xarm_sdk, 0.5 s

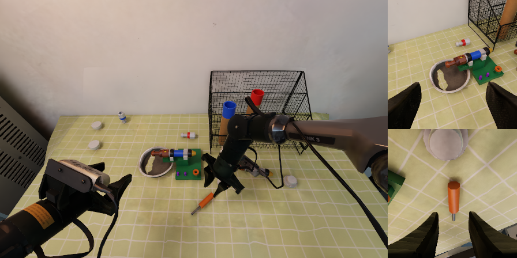R 231 -23 66, -28 32 -91, -76 -65 0, 33. L 202 216 209, 82 -30 -49, -38 -92 -6, 70. Camera 20 22 548, 69 2 -73, 1 -100 -2
right.set_servo_cartesian([231.1, -22.8, 65.7, 180.0, 25.2, -49.3])
right.set_gripper_position(278)
left.set_servo_cartesian([201.9, 216.0, 208.8, -173.5, -60.5, -27.8])
left.set_gripper_position(595)

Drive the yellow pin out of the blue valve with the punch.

right.set_servo_cartesian([216.9, -8.1, 34.2, 180.0, 25.2, -49.2])
right.set_gripper_position(285)
left.set_servo_cartesian([201.9, 216.0, 208.6, -173.6, -60.5, -27.7])
left.set_gripper_position(597)
